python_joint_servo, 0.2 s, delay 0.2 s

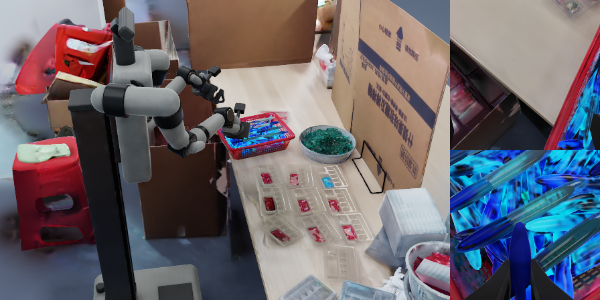R joints 2 -24 -49 -67 -30 44 -26, 444 304 108, 23 62 -75, 94 -35 0, 13. L joints 24 6 49 -135 21 70 2, 370 501 188, 54 46 -71, 65 -76 -1, 89. Torso joints 709. Base. Camera 107 -1494 1283, 13 82 -56, 99 -15 0
right.servo_j([0.030, -0.425, -0.854, -1.161, -0.532, 0.760, -0.455])
right.gripper.move(0.013)
left.servo_j([0.425, 0.100, 0.851, -2.350, 0.359, 1.227, 0.030])
left.gripper.move(0.089)
torso.move(0.709)
base.move(0.000, 0.000, 0.000)

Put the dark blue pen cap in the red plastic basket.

right.servo_j([0.033, -0.476, -0.841, -1.084, -0.551, 0.724, -0.440])
right.gripper.move(0.008)
